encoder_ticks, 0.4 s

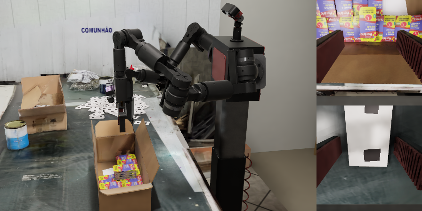R joints -42 102 94 -67 4 106 42, 477 -53 9, 1 1 -100, -19 -98 -1, 67. L joints 4 38 -36 -80 -92 109 -58, 515 390 267, 0 0 -100, 8 -100 0, 66. Camera 506 1777 862, -10 -93 -34, -99 10 0
1569,3213,3114,1286,2091,3257,2525,67,2089,2486,1638,1135,999,3288,1385,66

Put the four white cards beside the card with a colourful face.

1572,3213,3115,1288,2087,3261,2525,39,2089,2486,1638,1135,999,3288,1385,68
